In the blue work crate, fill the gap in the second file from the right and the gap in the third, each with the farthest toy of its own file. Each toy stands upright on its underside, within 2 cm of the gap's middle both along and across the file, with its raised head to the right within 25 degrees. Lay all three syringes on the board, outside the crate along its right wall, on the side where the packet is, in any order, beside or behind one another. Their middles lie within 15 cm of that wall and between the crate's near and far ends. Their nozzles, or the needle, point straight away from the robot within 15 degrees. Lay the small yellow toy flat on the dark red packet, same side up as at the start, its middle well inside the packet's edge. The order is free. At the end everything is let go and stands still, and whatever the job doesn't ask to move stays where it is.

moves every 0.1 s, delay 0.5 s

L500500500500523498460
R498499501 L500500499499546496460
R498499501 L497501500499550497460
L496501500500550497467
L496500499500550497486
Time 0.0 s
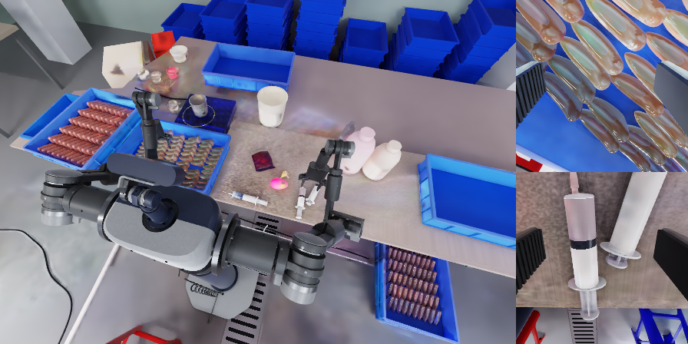C559 R569761383497600498596502473074e578729325 L371752436499600492591504541075e378726390

L496501499499550497500
L497501499499527498500
L496500499500504501500
hold
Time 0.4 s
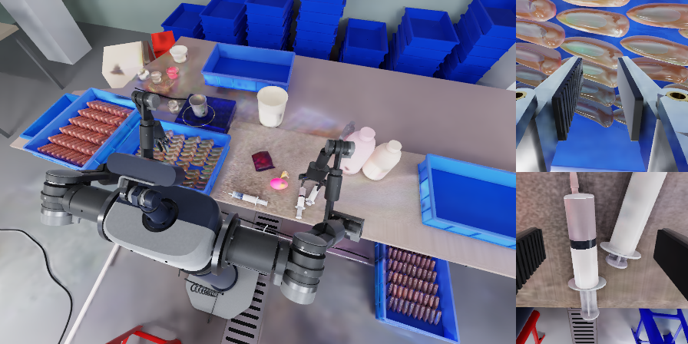C559 R569761383497600498596502473074e578729325 L372751436501600492594497467016e371728392

hold
hold
hold
L504501503500502500500e501499501
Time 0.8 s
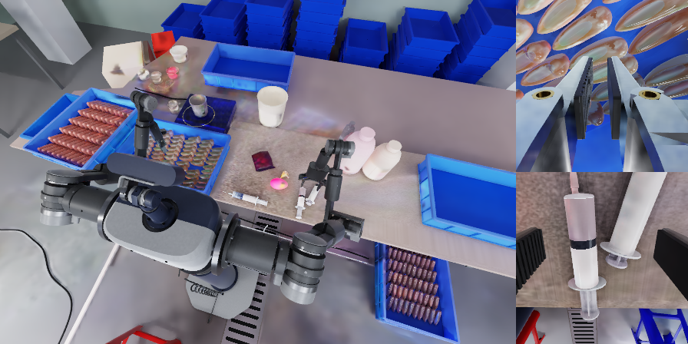C559 R569761383497600498596502473074e578729325 L372751436500600492571494430011e363729394

L515501513501509500500e504494505
L530502524501517500500e509488509
L543502532502523500500e513482513
L553503536503528501500e517478515
L558505536503531502500e519474516
L559506535503532503500e520471517
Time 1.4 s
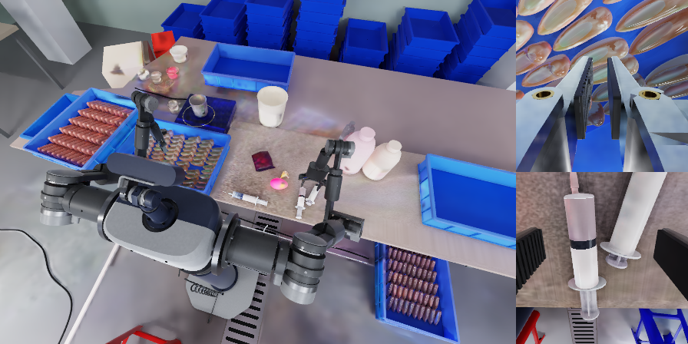C559 R569761383497600498596502473074e578729325 L374752438499600493567495426011e364727395

L556507532503531504500e520469516
L549508528503528505500e519470513
L540508524503525505500e518472511
L530507520503520505500e515476508
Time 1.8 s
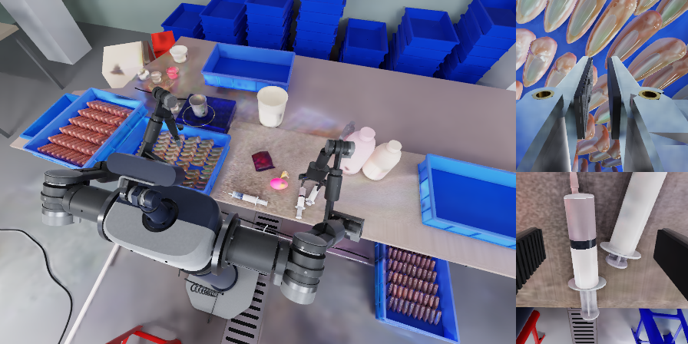C559 R569761383497600498596502473074e578729325 L396754453496600498531499405011e370719400

L520505515502514504500e511481506
L511503509501508502500e507489503
L504500503500503501500e503495501
hold
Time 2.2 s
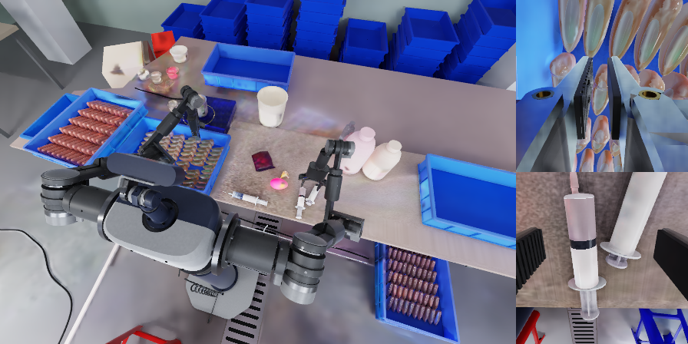C559 R569761383497600498596502473074e578729325 L418758466491599506487504401011e377708405

hold
hold
hold
L497503501
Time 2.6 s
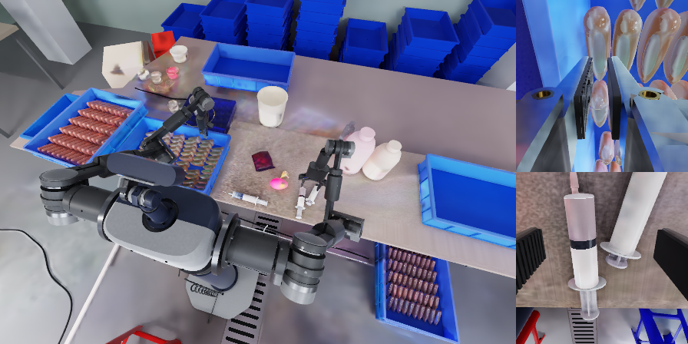C559 R569761383497600498596502473074e578729325 L423760470489599509473505404011e380702407

L494506502
L492508503500501500500
L492509503e485502505
L492509502e485500506
L489508504
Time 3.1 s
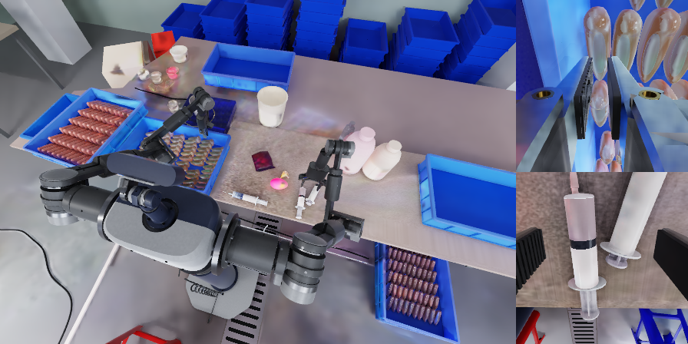C559 R569761383497600498596502473074e578729325 L423760470489599509473506404011e380702408

L494510503500501501500
L497511501
L499511500
L501511499e493500502
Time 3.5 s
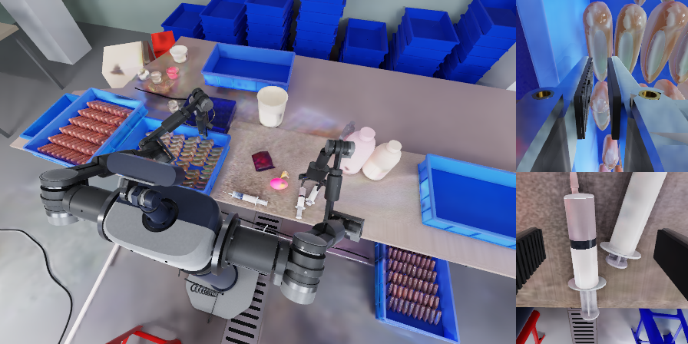C559 R569761383497600498596502473074e578729325 L421763472489599509471506404011e377703408

L505506498e496497503
L505502499
L509500497
L511499497
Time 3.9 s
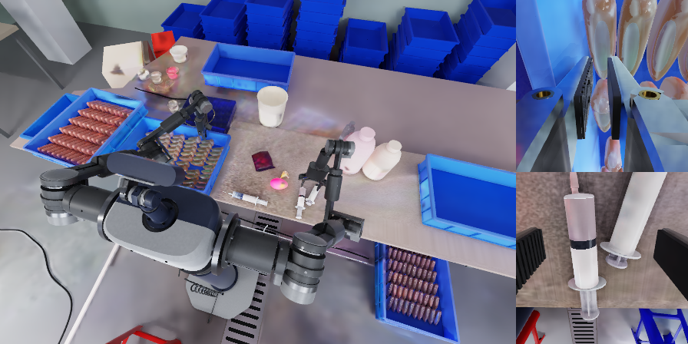C559 R569761383497600498596502473074e578729325 L420767472489599509471506405011e375704409

L511499497
L511499497e501493503
L511500497e500492504
L508499499
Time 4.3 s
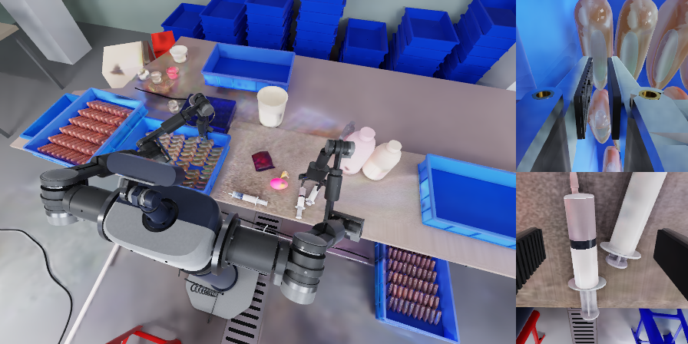C559 R569761383497600498596502473074e578729325 L422769471488599509470505405011e375703409

L509499498
L510499496
L510499495
L508499494e499496502
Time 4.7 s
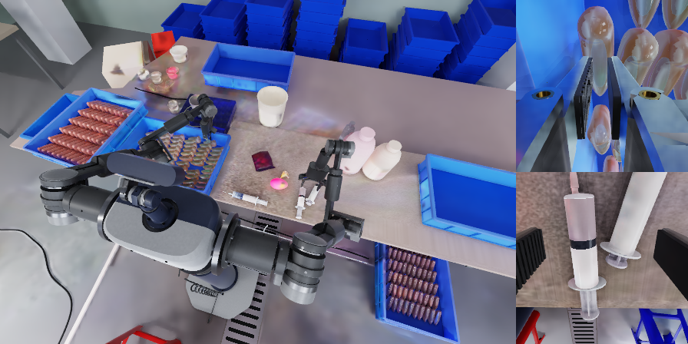C559 R569761383497600498596502473074e578729325 L428769469489599509470505405011e378701409

L505499496e496495504
L502499499
L505499497
L506500496
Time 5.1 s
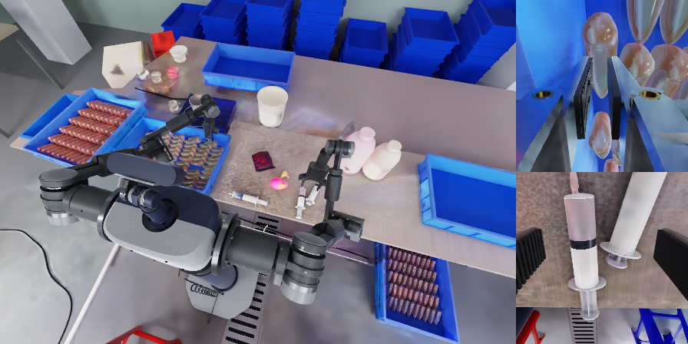C559 R569761383497600498596502473074e578729325 L431769468488599509470505405011e380699409

L504500498
L502497499e496494504
L501495499e495492505
L502492502501500500506
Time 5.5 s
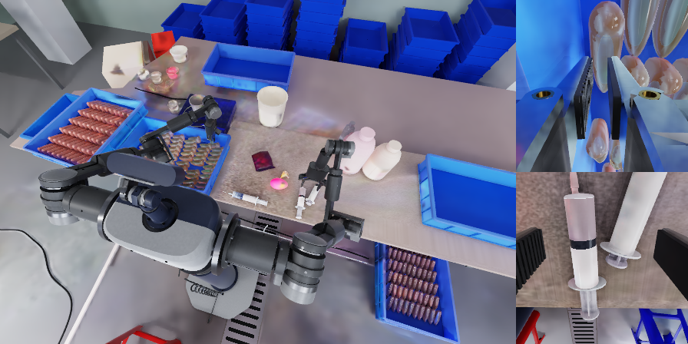C559 R569761383497600498596502473074e578729325 L433769467488599509470505405011e380698410

L505492500501499500506
L507493499500500500516
L508494499500500500514
L505496500500500500509
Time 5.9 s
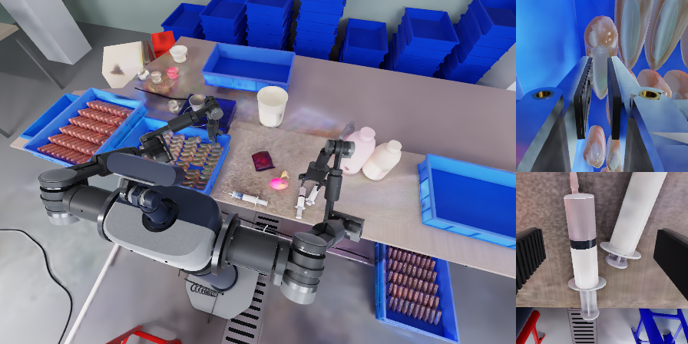C559 R569761383497600498596502473074e578729325 L435768465489599509470505405011e381696410

L502499500
hold
hold
hold
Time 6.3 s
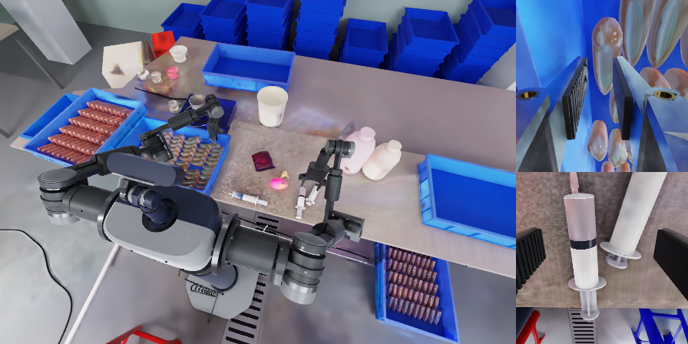C559 R569761383497600498596502473074e578729325 L437765465489599509471506405026e382694411

L503501497500501500500
L505502494500503500500
L504505495499503500500
L503508497
L501509498
L500510499
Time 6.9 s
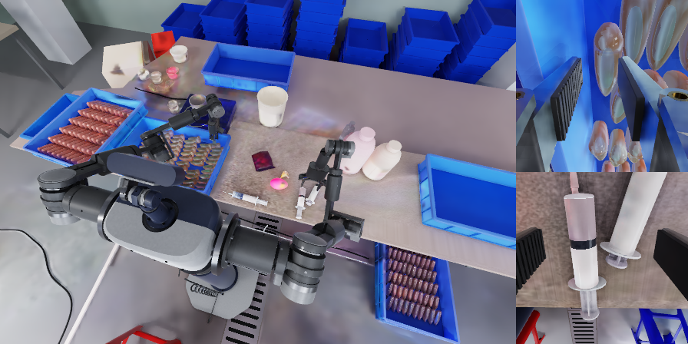C559 R569761383497600498596502473074e578729325 L438765465489599509471506405027e383693410

L500510500
L500510499
L500506499500501501495
L499502499500501500495
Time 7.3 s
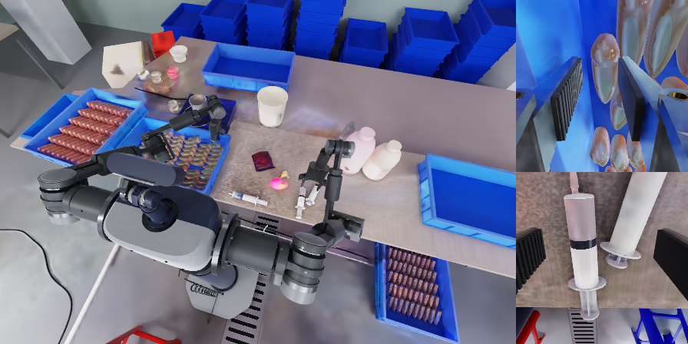C559 R569761383497600498596502473074e578729325 L440766464489599509468505406027e384694410

L500500500500500500492
L500500500500500500492
L500500500500500500495
L500501500500500500492
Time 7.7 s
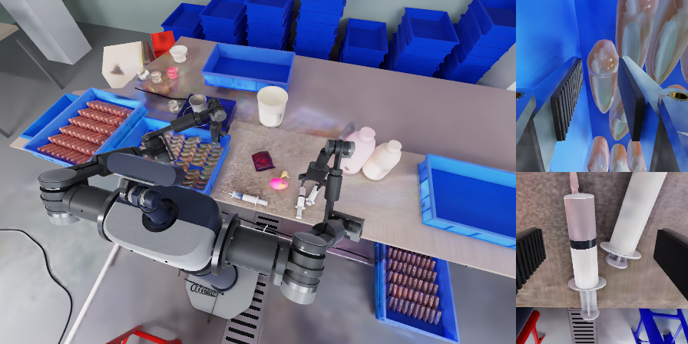C559 R569761383497600498596502473074e578729325 L440770464489599509467505406027e384695409

L500500500500500500495
L500500500500500500495
L500495500500500500495
L500491501500500500506
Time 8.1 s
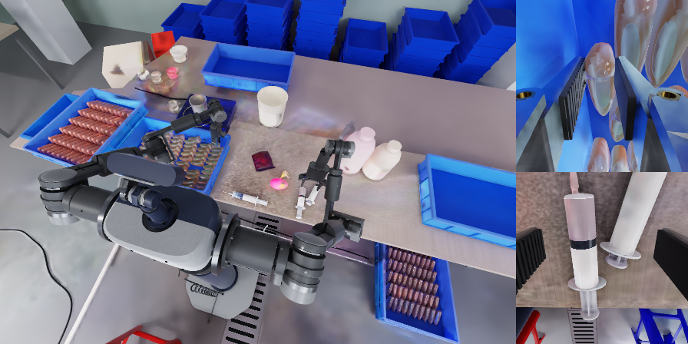C559 R569761383497600498596502473074e578729325 L440770463489599509467505406022e384695409

L501490502
L501489501
L500489501
L500489501
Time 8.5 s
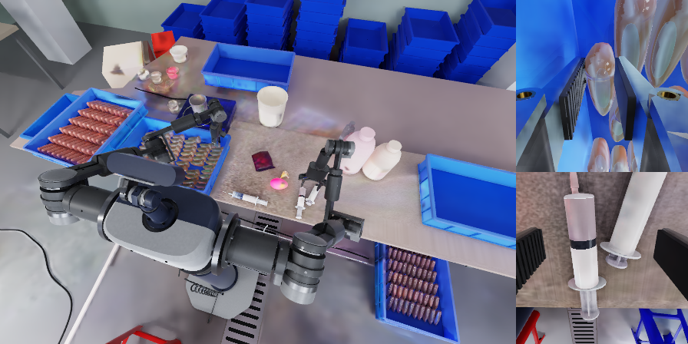C559 R569761383497600498596502473074e578729325 L440770463489599509467505406021e384695409

L500489501
L501489500
L501489500
L501489501
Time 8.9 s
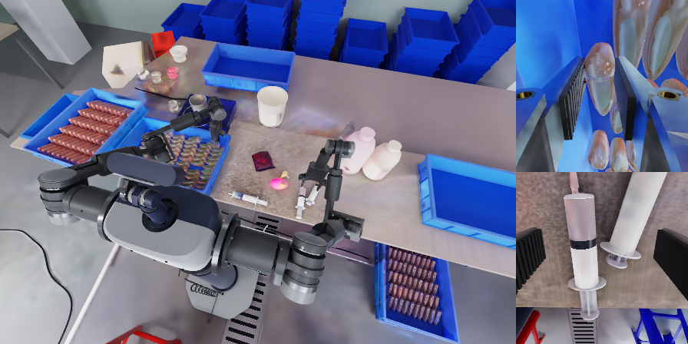C559 R569761383497600498596502473074e578729325 L440766463488599509467505406021e384694410

L500489500
L500489499
L500489499
L500489499
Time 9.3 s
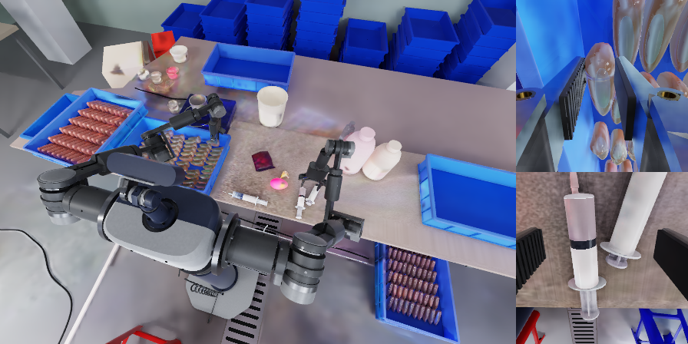C559 R569761383497600498596502473074e578729325 L440762463488599509466505406021e384692411

L500490499
L499490499
L500494500
L500498501
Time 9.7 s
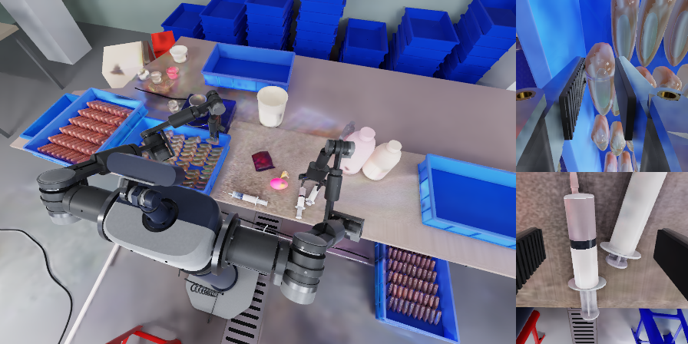C559 R569761383497600498596502473074e578729325 L440757463488599509466505406021e384690411

hold
hold
hold
L500499498e498501500
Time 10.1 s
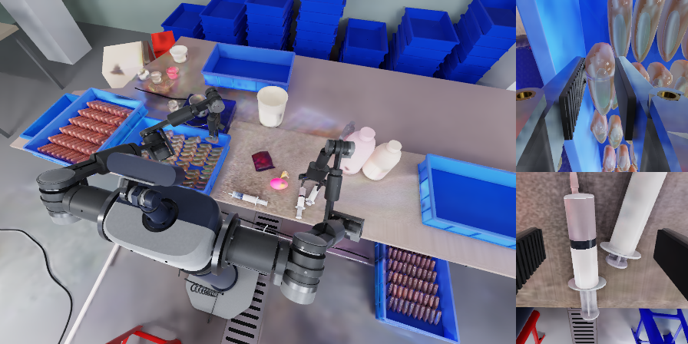C559 R569761383497600498596502473074e578729325 L440753462489599509466505406021e384689411

L499498493501498499500e494505501
L496499486501495499500e487511502
L493500479500495499500e483515502
L489500473501495498500e478518502
L484500466501494499500e473521502
L479502461500494500500e472521501
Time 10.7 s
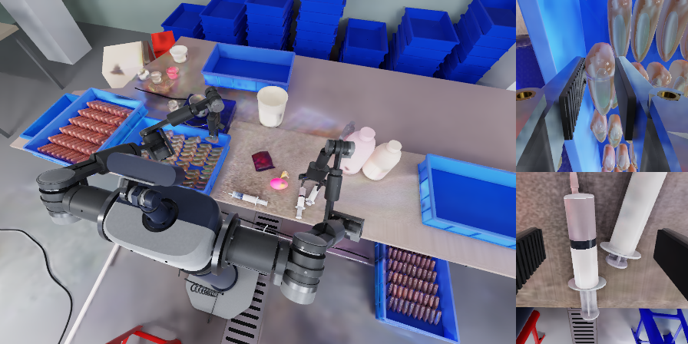C559 R569761383497600498596502473074e578729325 L440752462490599510468506405021e382690412

L476503459500495500500e471520499
L474503458501496500500e471520498
L472503461501497500500e473518498
L474503466500498501500e477514497
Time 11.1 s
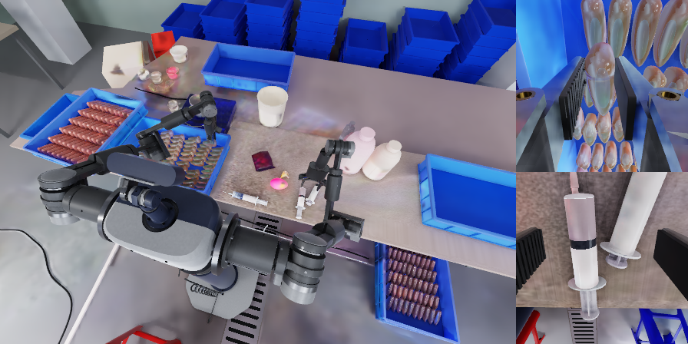C559 R569761383497600498596502473074e578729325 L436751450491599510478507403022e374696413

L479503474e483510498
L488502485e490506498
L495501495e496503499
hold
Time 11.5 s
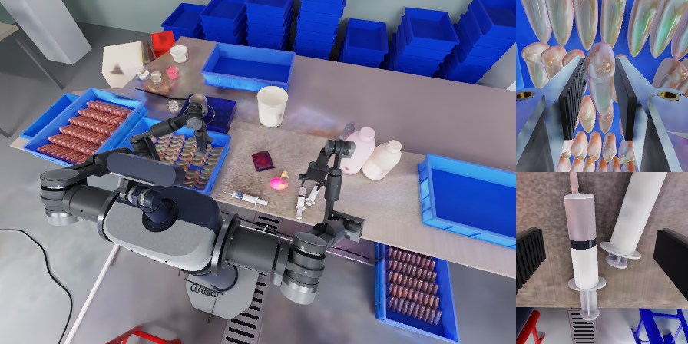C559 R569761383497600498596502473074e578729325 L425751432491599510486508401022e364703413

hold
hold
hold
L498505498
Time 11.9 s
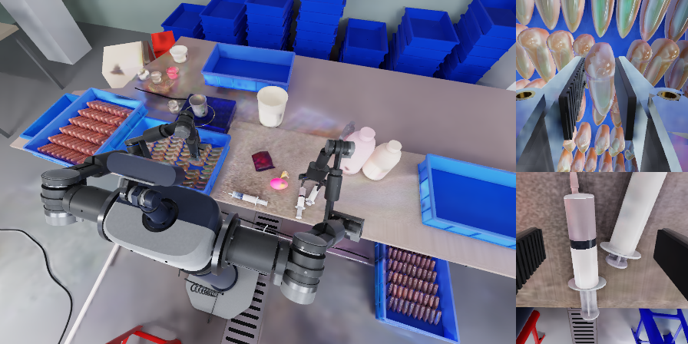C559 R569761383497600498596502473074e578729325 L419752425490599509486508401022e358707412

L498509497
L497511497e503518489
L497511497500501500500e505521487
L501512494
L500511496
L499511498
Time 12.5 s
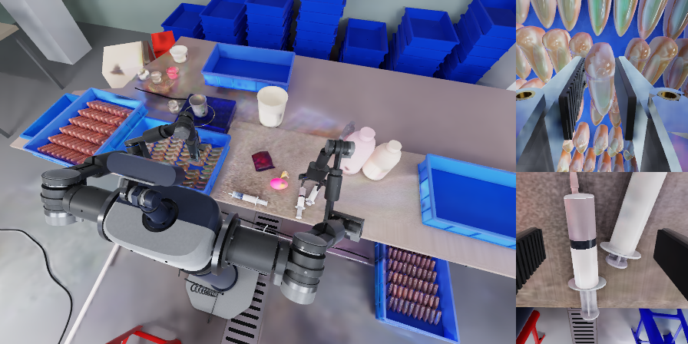C559 R569761383497600498596502473074e578729325 L419754424489599509486508401022e358709411

L500511499e505516488
L499511500e507518486
L502512496
L501511498
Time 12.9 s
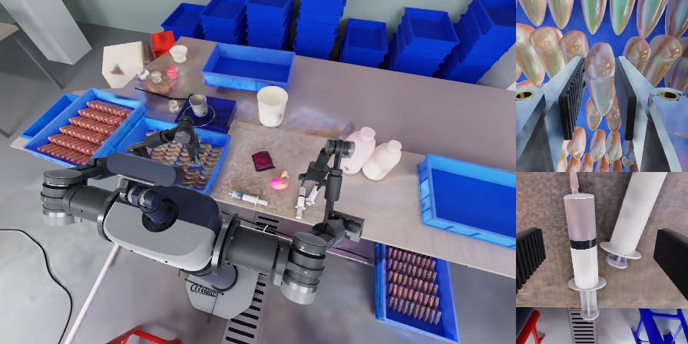C559 R569761383497600498596502473074e578729325 L418758423489599509486508401022e358715407

L500511500
L499511500e504513489
L498510500e505515487
L500510498
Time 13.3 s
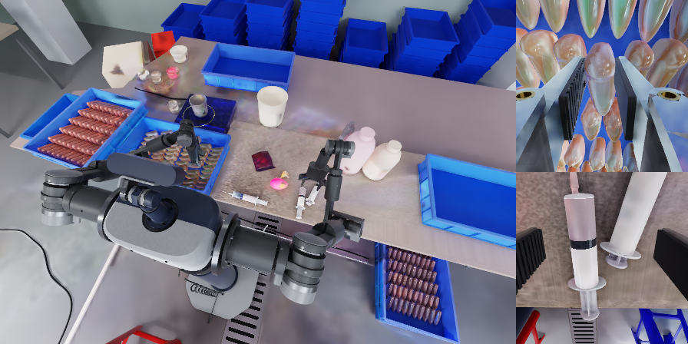C559 R569761383497600498596502473074e578729325 L417763423489599510486508401022e359720404

L498509499
L498505500500501500514
L499502500500501501508e503504496
L500500500500500501505e505504496
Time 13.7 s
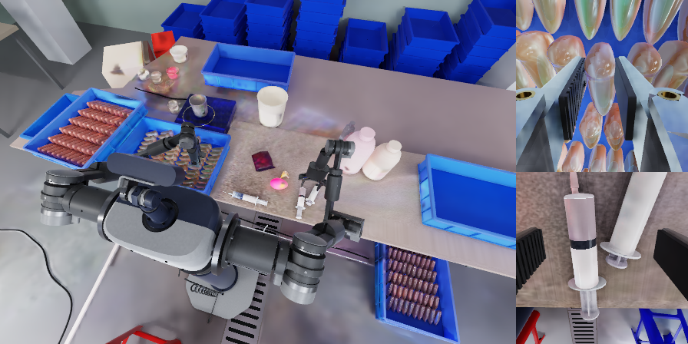C559 R569761383497600498596502473074e578729325 L417767424489599510486508401022e358723401

L502500499
hold
hold
L500496500
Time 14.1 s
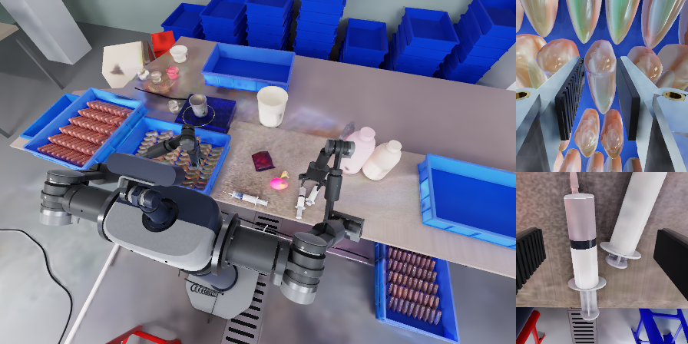C559 R569761383497600498596502473074e578729325 L416769424489599510485508402030e358725399

L500492500
L500490500
L501489500e508502497
L501489501e510502496
L503491500
